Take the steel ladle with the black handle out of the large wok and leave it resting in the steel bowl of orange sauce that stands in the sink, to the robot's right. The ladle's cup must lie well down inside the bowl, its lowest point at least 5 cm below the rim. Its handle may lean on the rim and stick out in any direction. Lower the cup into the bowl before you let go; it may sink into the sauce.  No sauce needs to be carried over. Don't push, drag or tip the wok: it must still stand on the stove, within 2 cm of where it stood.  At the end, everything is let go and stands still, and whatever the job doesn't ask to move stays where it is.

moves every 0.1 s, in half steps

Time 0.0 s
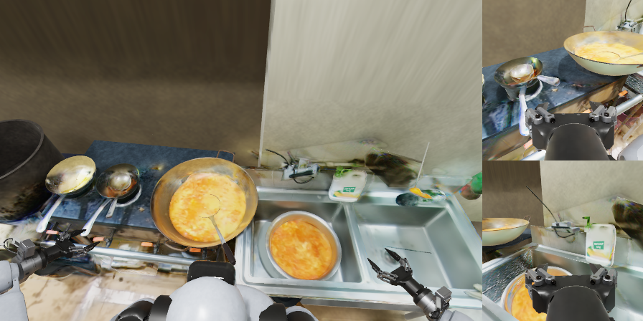C549 R627742336460530587591499542090e593725211 L345739352544558569583501445090e359713225

R485500511502496496500e502500504
R443500542505482484500e513502515
R379496581512464469500e524504532
R317484601521448458500e535504546
R260474595533436454500e540500553
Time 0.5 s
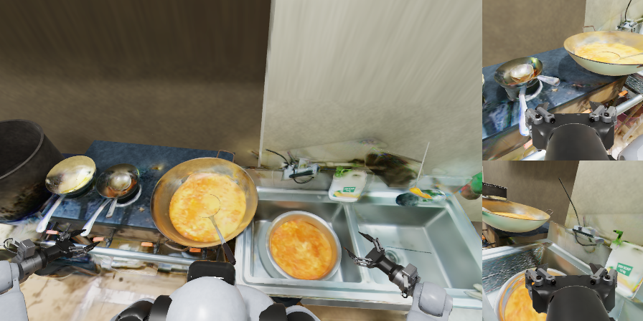C549 R600741353445532577572471564090e598725218 L345739352544558569583501445090e359713225

R218460570543426451500e542496561
R191452524549418454500e545492565
R183446468555414462500e543486565
R203450412554414472500e538480559
R243456374549418481500e534478556
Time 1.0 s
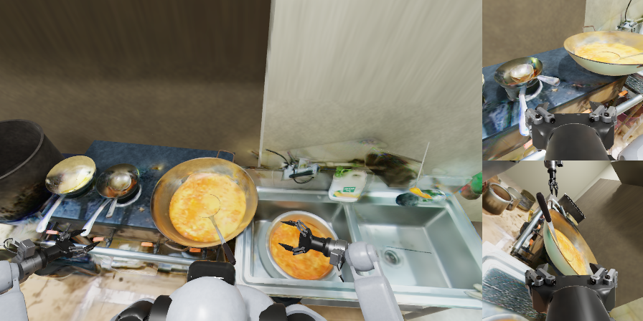C549 R531731352415530543508426567090e608722232 L345739352544558569583501445090e359713225

R298466362541430487500e527478546
R357476374530446494500e518482533
R418486416518468497500e509490519
R470494466506488500500e505496508
R493496490
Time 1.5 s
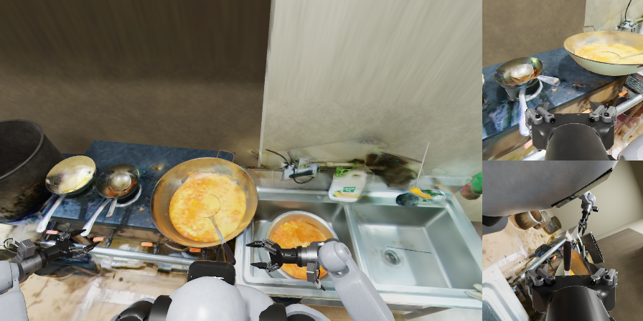C549 R500726327405529513479413546090e612718239 L345739352544558569583501445090e359713225

R498498498
hold
hold
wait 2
R482504501502500500470
R464510505500500500470
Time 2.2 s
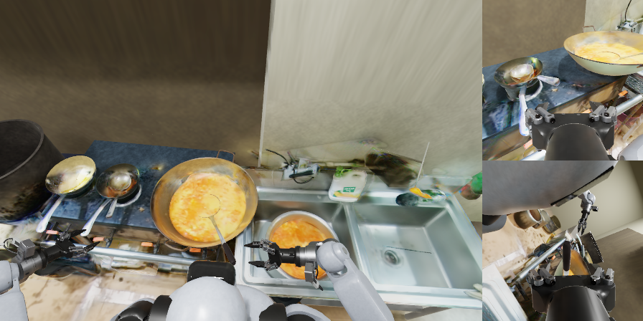C549 R497726328405529514480413545073e613717242 L345739352544558569583501445090e359713225

R446518502498498500472
R436522502500498500487
R450518497500498500494e515478549
R450518497498498498490e510494553
R438518504498500500491
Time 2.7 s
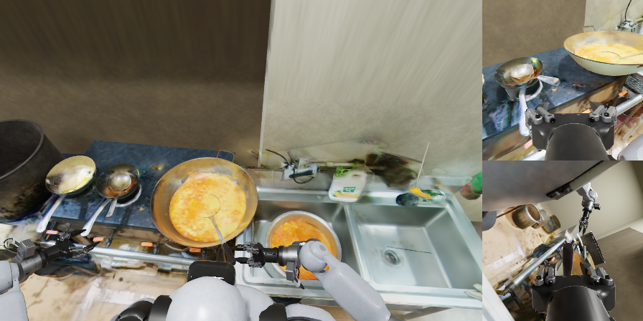C549 R483731330405529514480413546048e617713255 L345739352544558569583501445090e359713225

R450516497500498500494
R456508497500498502494
R456512503500500500495
R472506500500500500460
R490498497500498502460
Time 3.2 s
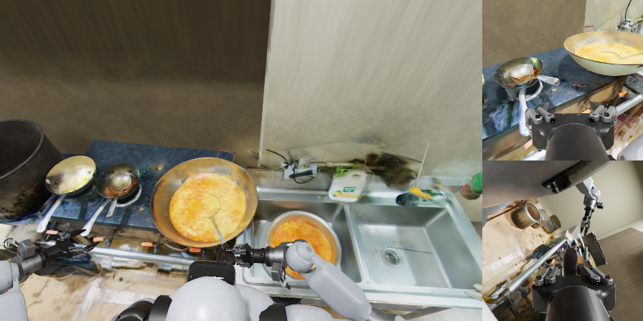C549 R474734330405529514480413545025e612727263 L345739352544558569583501445090e359713225

R500500498500500500472
R500502498500500500480
R500502498500500500480
R500502498498500500480
R512492499504496504490
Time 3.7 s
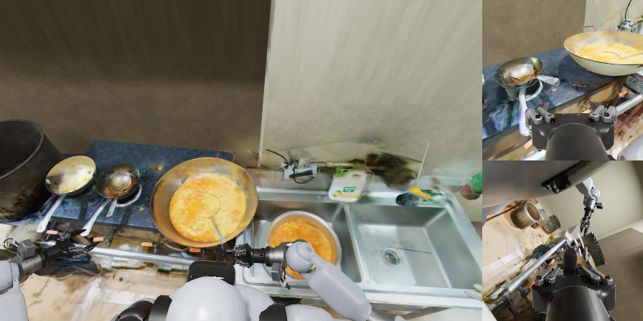C549 R474733330405529513480413544021e613726262 L345739352544558569583501445090e359713225

R524484500512494505490
R541470507521494511490
R551458508525490514490
R557458510525490514490
R559456512527490516490
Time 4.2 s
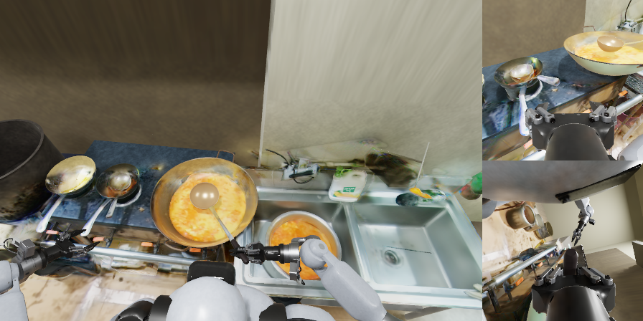C549 R485725330402516507486404524021e616712256 L345739352544558569583501445090e359713225

R555458510527492516490
R549460513523494514490
R528476492517488507490e516238581
R521480486508488505490e498328556
R518490495504494502490e494414526
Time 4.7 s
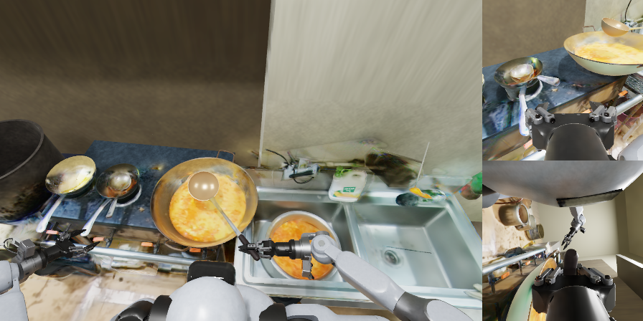C549 R492719331400508505492401511021e620678263 L345739352544558569583501445090e359713225

R506498504
R500494504
R498490504
R500492504
R500492504
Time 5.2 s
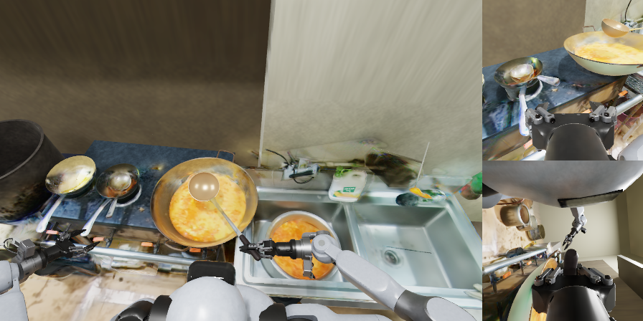C549 R493720331400509504492401511021e619675263 L345739352544558569583501445090e359713225

R500494502
R500496502
hold
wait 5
R518492501500508500490
R538482499498516500490
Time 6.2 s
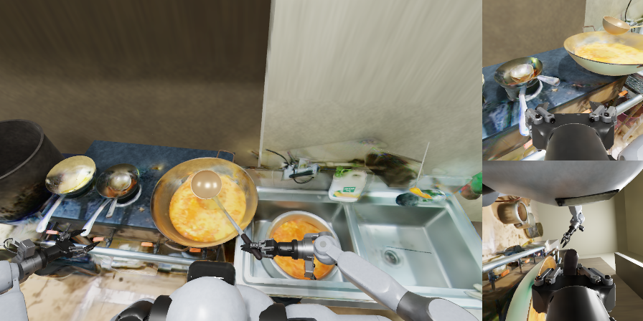C549 R496717332401507508494401511021e617669261 L345739352544558569583501445090e359713225

R556478496498522500490e446340470
R564482494498526498490e431348465
R554488494496522496490
R554488494496522498490
R562486496496526498490
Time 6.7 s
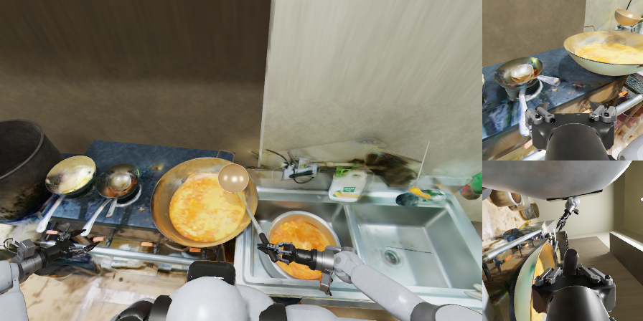C549 R511712331405508529496401514021e603639252 L345739352544558569583501445090e359713225

R556490498496522498490e435424485
R556498494492524499490e436430498
R566508491488528499490
R552508494492522499490
R548516495490522499490e463464517
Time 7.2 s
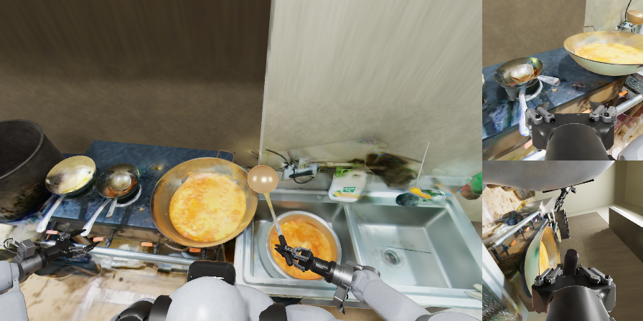C549 R526711330413511548499402520021e590625249 L345739352544558569583501445090e359713225

R557528490484526499490e464464531
R543528491486518499490
R534536492486514501490
R537552491482518501490
R535554492482518499490e507498540
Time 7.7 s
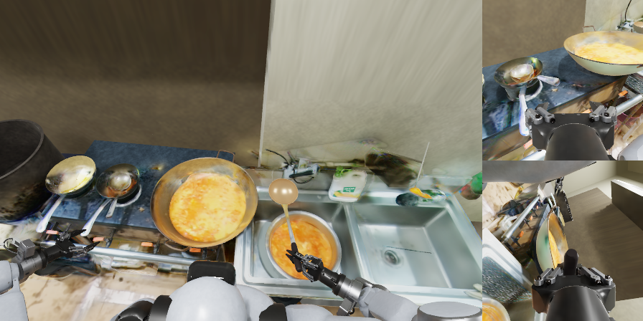C549 R536721328422518560504406533021e587622254 L345739352544558569583501445090e359713225

R523556490482512501490e515506547
R517568489478510502490
R517572487478510502490
R513570487480508501490
R511574487480508501490
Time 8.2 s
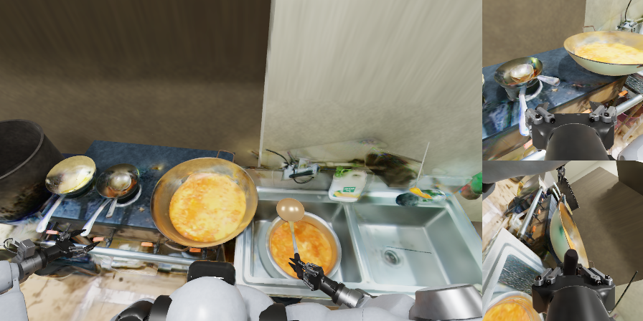C549 R540735326427526563509412547021e593626263 L345739352544558569583501445090e359713225

R509572487480508503490e535536544
R509572487480508503490e533538544
R509574485478506502490
R509572487480506501490
R507570489484506501490
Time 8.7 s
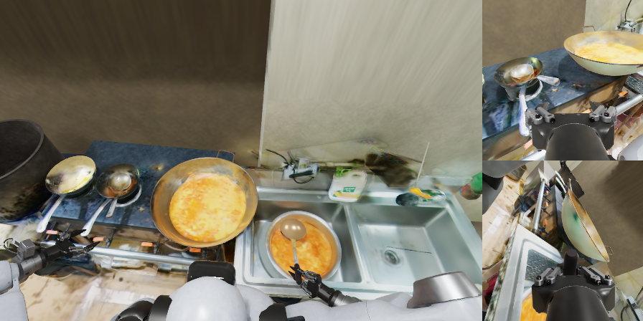C549 R543755323432536563516422561021e603638271 L345739352544558569583501445090e359713225

R505572490486504501490
R505572490488504501490
R503570492492502501490
R502562494
R502552496496500500490
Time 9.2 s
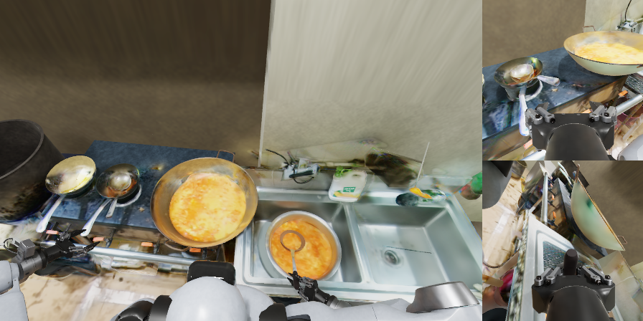C549 R544771322433540563518427566021e612652270 L345739352544558569583501445090e359713225

R504544496
R502528496
R500522496
R498524496
R498524494
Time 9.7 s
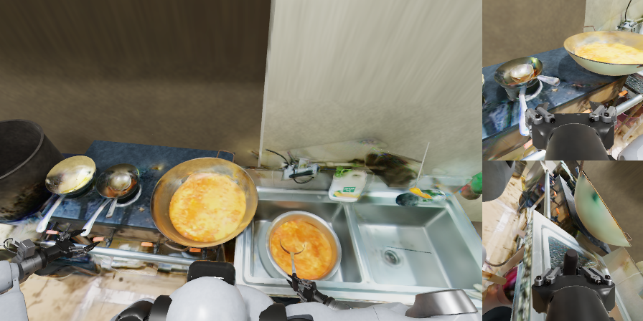C549 R544779322433540563519428566021e616660268 L345739352544558569583501445090e359713225

R500520496
R500518496
R500516496
R500516494
R500516494
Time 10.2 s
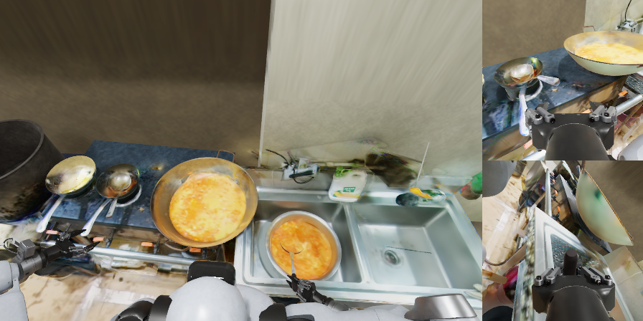C549 R544782322433540563519427566021e617664267 L345739352544558569583501445090e359713225

R499512492
R499508492
R499506492
R500506494
R500504494
R500504494
R500504494
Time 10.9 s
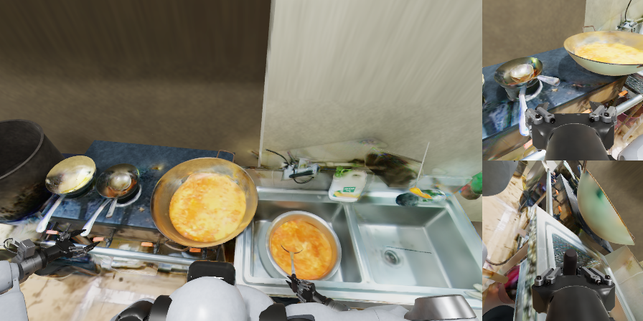C549 R544783322433540562518428566021e617665267 L345739352544558569583501445090e359713225

R500502496
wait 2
R500500498498500500539
R500500498498500500539
R498500500500500500532
R498500500500500500513
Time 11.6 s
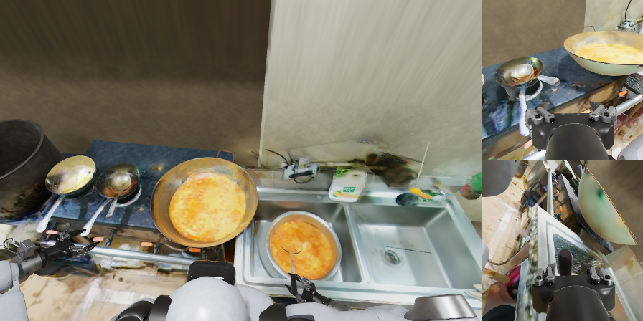C549 R544783322433541562518428567057e617664267 L345739352544558569583501445090e359713225

hold
hold
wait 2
R513498487500506496500
R526496472497510492500
R539488459495512488500
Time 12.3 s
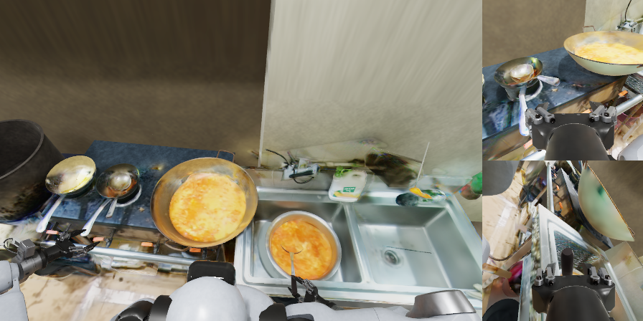C549 R548783318438544565518428567058e615660269 L345739352544558569583501445090e359713225

R549478456495514486500
R538482465495512488500
R536462469495512488500
R542438469495516488500
R532434476495514488500
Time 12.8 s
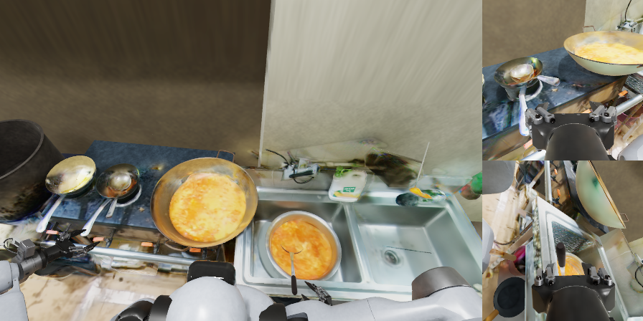C549 R559772310452553570518428567058e608645276 L345739352544558569583501445090e359713225

R519434485497510492500
R510460493
R502490498
hold
hold
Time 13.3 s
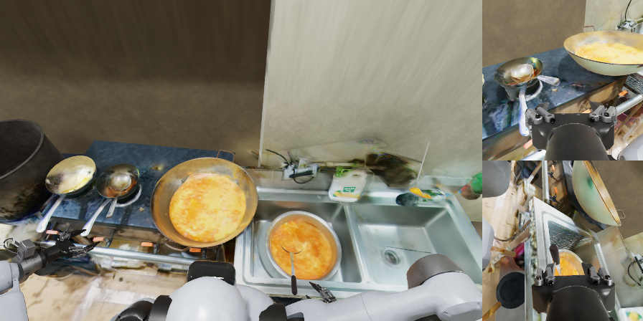C549 R561766308456555571519428567058e601637279 L345739352544558569583501445090e359713225

hold
hold
hold
hold
hold
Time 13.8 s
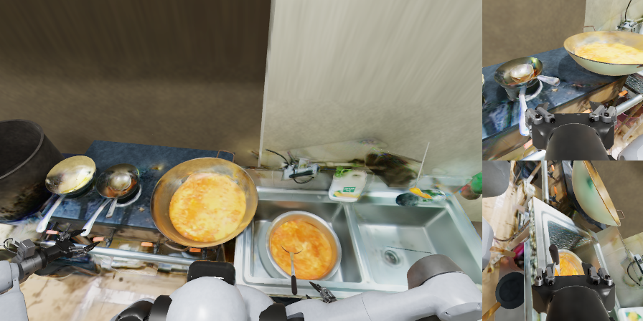C549 R561766309456555571519428567058e602637279 L345739352544558569583501445090e359713225

hold
hold
hold
hold
hold
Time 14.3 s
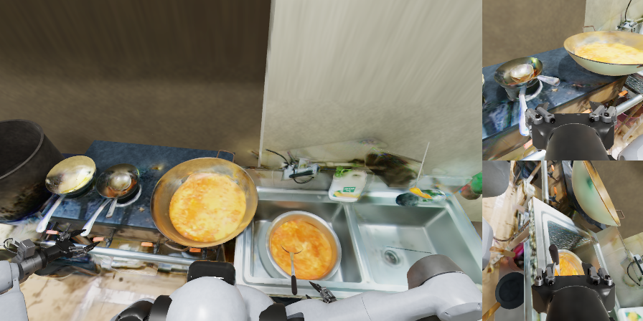C549 R561766309456554571519428567058e602637279 L345739352544558569583501445090e359713225

done
